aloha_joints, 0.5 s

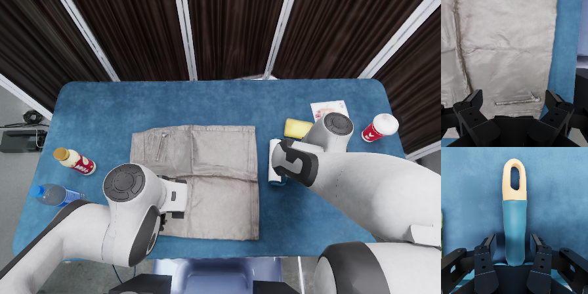R joints 12 24 -15 -133 10 156 37, 516 -300 24, 0 -3 -100, -100 7 0, 47. L joints 4 -20 -24 -165 -15 145 37, 328 147 134, -1 0 -100, -100 -2 1, 85. Camera 256 -17 861, 34 1 -94, 5 -100 1
[0.068, -0.353, -0.423, -2.876, -0.254, 2.528, 0.643, 1.00, 0.205, 0.419, -0.267, -2.319, 0.181, 2.716, 0.648, 0.55]

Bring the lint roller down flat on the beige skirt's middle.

[0.067, -0.373, -0.427, -2.883, -0.259, 2.526, 0.642, 1.00, 0.198, 0.419, -0.265, -2.314, 0.178, 2.712, 0.645, 0.68]
